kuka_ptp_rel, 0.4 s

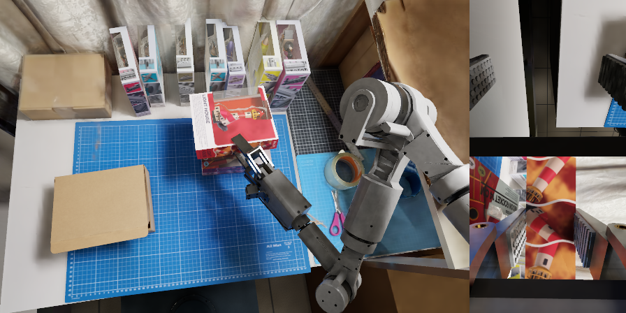R joints -16 93 -43 -120 -19 116 49, 426 -151 187, 86 44 -24, 22 9 97, 37. L joints 43 92 -99 -107 -22 149 -29, 377 432 159, -1 -1 -100, 1 -100 1, 81. Camera 234 -42 775, 28 -16 -95, -12 -98 13

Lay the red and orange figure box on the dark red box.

R: PTP_REL {A1 -8.11, A2 0.56, A3 -2.93, A4 9.53, A5 -6.64, A6 -2.25, A7 5.59}
R: GRIP(33.0)
